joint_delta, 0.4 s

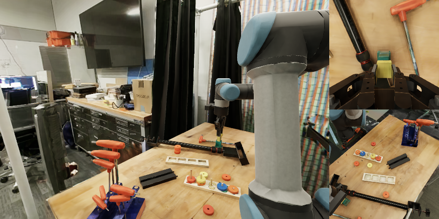R joints -231 -73 99 -116 -90 -59, 467 -368 111, 0 0 -100, 14 -99 0, 24. Camera 84 462 465, 68 -69 -24, -71 -70 -2

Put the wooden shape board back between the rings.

R506481480544510457552
